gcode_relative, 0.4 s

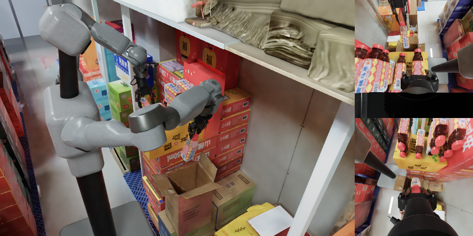R 485 -202 670, -2 34 -94, 98 20 6, 38. L 360 91 693, 3 -34 -94, -100 -9 0, 65. Camera -7 -1054 1428, 36 75 -55, 90 -43 0

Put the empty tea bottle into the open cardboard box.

T1 G91 G1 X3.5 Y4.3 Z-19.6 A-4.6 B-0.7 C1.6 S25.9
T2 G91 G1 X-0.3 Y0.1 Z6.7 A0.0 B0.0 C0.0 S65.6
